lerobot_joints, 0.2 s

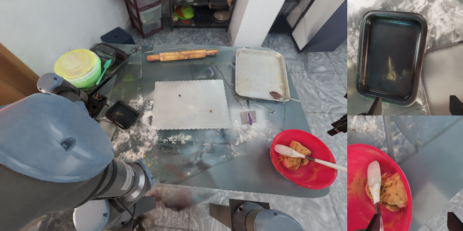R joints -120 -107 -96 -88 99 -72, 374 -604 148, -23 31 -92, 60 -70 -38, 87. L joints -45 -89 -132 -46 80 156, 415 440 95, 17 -8 -98, -91 36 -19, 87. Camera 70 4 773, 47 9 -88, 9 -99 -5
{"right_j1.pos": -120.1, "right_j2.pos": -107.4, "right_j3.pos": -95.7, "right_j4.pos": -87.8, "right_j5.pos": 99.0, "right_j6.pos": -72.5, "right_grip.pos": 100, "left_j1.pos": -44.8, "left_j2.pos": -88.8, "left_j3.pos": -131.6, "left_j4.pos": -45.7, "left_j5.pos": 79.8, "left_j6.pos": 156.1, "left_grip.pos": 100}

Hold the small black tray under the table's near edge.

{"right_j1.pos": -120.1, "right_j2.pos": -107.4, "right_j3.pos": -95.7, "right_j4.pos": -87.8, "right_j5.pos": 99.0, "right_j6.pos": -72.5, "right_grip.pos": 99, "left_j1.pos": -44.9, "left_j2.pos": -91.4, "left_j3.pos": -133.2, "left_j4.pos": -42.6, "left_j5.pos": 80.4, "left_j6.pos": 164.6, "left_grip.pos": 100}
